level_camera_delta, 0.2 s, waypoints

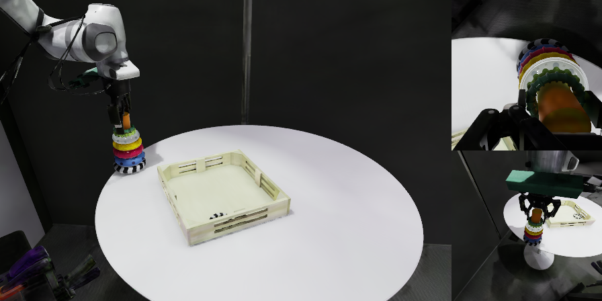R -319 376 854, -2 100 1, -1 -1 100, 65. Camera 522, 0 47 88, 100 0 0

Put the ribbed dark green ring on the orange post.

R500502502501499501478
